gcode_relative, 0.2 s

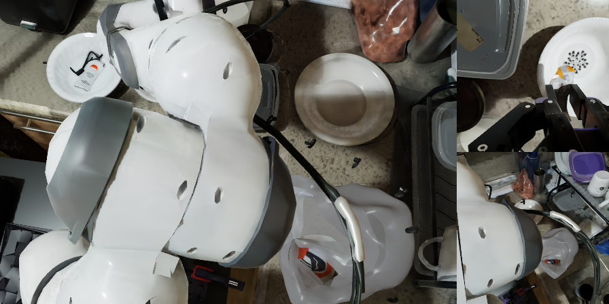R 538 -40 123, 2 3 -100, -26 97 3, 23. Camera 66 -196 1036, 28 3 -96, 12 -99 0

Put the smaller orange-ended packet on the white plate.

G91 G1 X-0.7 Y-55.7 Z-0.3 A0.1 B0.0 C-8.9 S0.0
